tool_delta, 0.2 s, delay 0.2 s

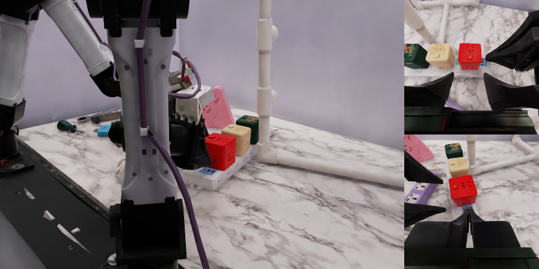R 9 303 683, 68 31 67, 71 -1 -71, 0. L -13 290 768, 81 32 -49, -51 0 -86, 78. Camera 369, 0 34 94, 100 0 0

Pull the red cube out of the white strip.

R498499500499500500500 L500502520501500500501
